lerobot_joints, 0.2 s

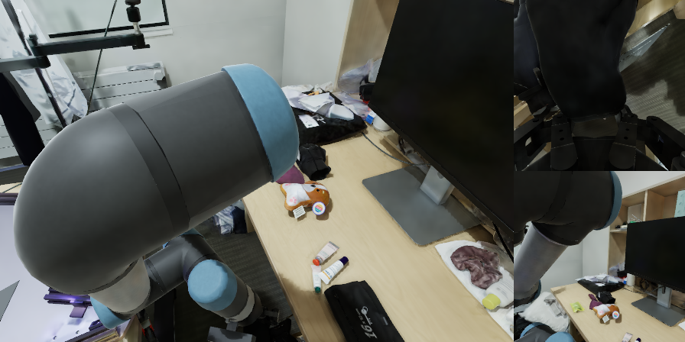R joints -252 -39 151 -205 -70 54, 302 -215 -114, 34 5 -94, -78 57 -25, 45. Camera 188 -497 648, 26 69 -68, 94 -35 0
{"j1.pos": -251.6, "j2.pos": -38.7, "j3.pos": 150.7, "j4.pos": -205.1, "j5.pos": -70.2, "j6.pos": 53.6, "grip.pos": 53}

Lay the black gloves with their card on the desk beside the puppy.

{"j1.pos": -248.2, "j2.pos": -50.1, "j3.pos": 157.2, "j4.pos": -200.3, "j5.pos": -76.7, "j6.pos": 57.3, "grip.pos": 6}
